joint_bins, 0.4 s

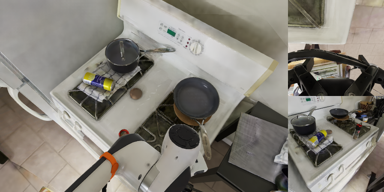R joints -12 -11 -9 -134 -16 112 -8, 377 -194 102, -25 -14 -96, -7 -98 16, 88. Camera 328 -118 827, 40 21 -89, 47 -88 1

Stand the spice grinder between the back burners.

135 97 128 103 150 155 124 235
